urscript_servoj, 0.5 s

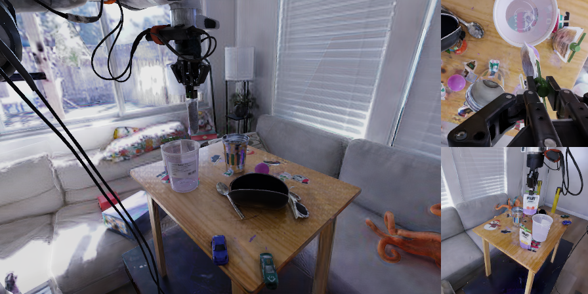R joints 4 6 7 -77 -1 82 0, 561 101 284, 0 -1 -100, -21 98 -1, 18. Camera 133 -456 400, 64 66 -39, 71 -71 -2
servoj([0.0785, 0.1034, 0.1192, -1.3388, -0.0240, 1.4346, -0.0060])
rq_move(203)

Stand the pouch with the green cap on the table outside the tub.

servoj([0.0983, 0.3000, 0.1488, -1.1752, -0.0541, 1.4635, -0.2017])
rq_move(255)
